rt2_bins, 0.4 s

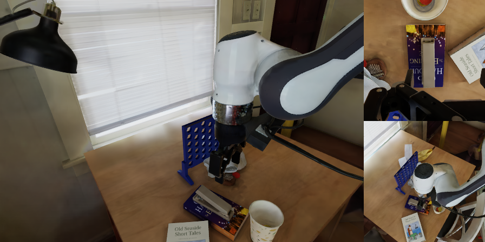R 533 107 219, 0 0 -100, 22 97 0, 89. Camera 444 526 605, 41 -78 -47, -90 -43 -6

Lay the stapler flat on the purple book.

1 128 128 128 128 128 128 1
